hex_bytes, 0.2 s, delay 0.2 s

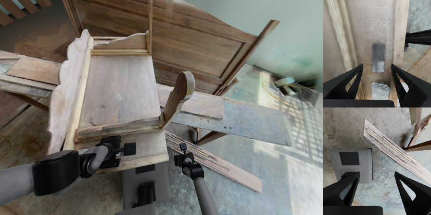R 223 763 -67, -2 98 18, 99 -1 16, 89. L -151 492 -14, 17 99 2, 10 0 -100, 70. Base. Camera 586, 9 91 39, 100 -10 0

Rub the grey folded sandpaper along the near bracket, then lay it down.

80080080080080080003280980781C7F8806802382800800800
